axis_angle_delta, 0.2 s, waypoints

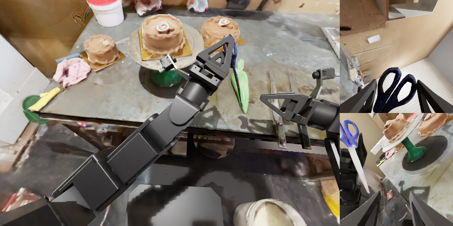R 470 -225 173, 46 88 -15, 60 -43 -68, 43. L 507 -81 294, 73 -53 44, -45 11 89, 61. Base. Camera 222 24 511, 49 2 -87, 4 -100 0

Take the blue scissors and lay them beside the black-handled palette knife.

right position: -2.0 0.1 1.1; rotation: 0.84 -0.41 0.35 13.7; gripper: 4.5
left position: 0.0 0.0 0.0; gripper: 4.9
base: 0.0 0.0 0.0
